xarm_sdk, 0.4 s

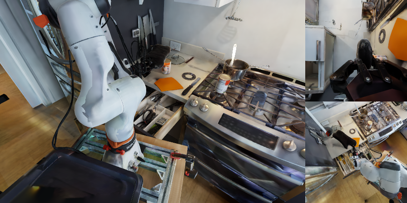R 568 37 185, 78 -63 1, -1 -3 -100, 29. Camera -344 -251 706, 71 23 -67, 31 -95 0
arm.set_servo_cartesian([568.0, 37.4, 185.2, -89.6, -1.8, -129.1])
arm.set_gripper_position(277)

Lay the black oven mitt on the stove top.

arm.set_servo_cartesian([516.2, -97.6, 208.9, -90.5, 0.2, -139.4])
arm.set_gripper_position(0)
